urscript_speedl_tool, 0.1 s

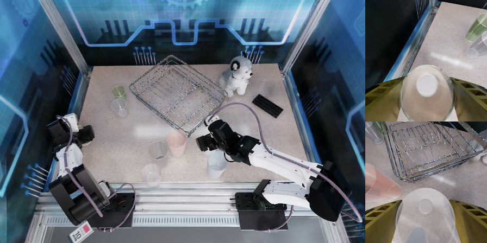R 105 827 418, -30 72 63, 90 -1 44, 83. L -461 853 446, -24 71 66, 94 0 34, 71. Camera 961, -1 86 51, 100 1 0

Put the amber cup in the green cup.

speedl(in_tool([0.005, -0.001, 0.001, 0.00, 0.00, 0.00]), a=5) # right
rq_move(0) # right
speedl(in_tool([0.107, 0.081, 0.025, -0.35, 0.00, 0.37]), a=5) # left
rq_move(92) # left
